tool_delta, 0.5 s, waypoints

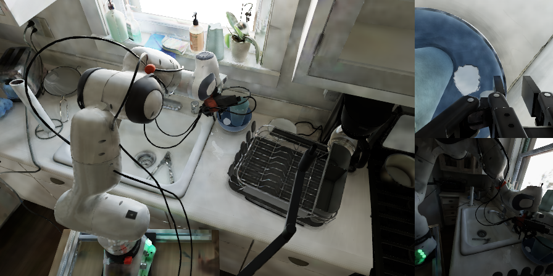R 43 933 836, 15 99 1, -96 15 -25, 24. Camera 1014, 0 79 61, 100 0 0

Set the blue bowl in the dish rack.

R493495518502497500499
